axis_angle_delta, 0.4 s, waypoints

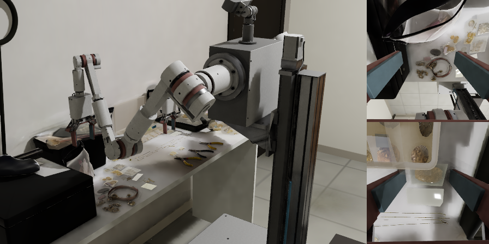R 599 -302 9, -1 0 -100, 3 -100 0, 67. L 473 402 209, -1 1 -100, -2 -100 -1, 78. Camera -754 1447 865, 55 -76 -34, -81 -58 0

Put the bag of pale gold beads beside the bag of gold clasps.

right position: -0.1 0.0 -0.1; rotation: -0.20 0.19 -0.96 0.3; gripper: 5.0
